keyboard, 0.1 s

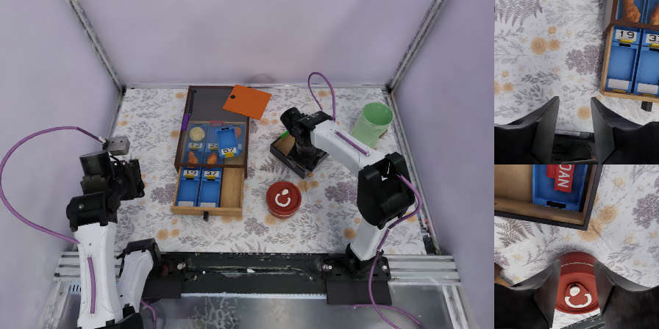R 162 855 476, 20 95 24, 82 -3 -57, 41. L -332 746 363, -5 71 71, 100 -1 8, 39. Camera 966, -2 87 49, 100 2 0

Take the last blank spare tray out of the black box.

R> d7 f2 w10 i2 e1 l1 x1 L> x1
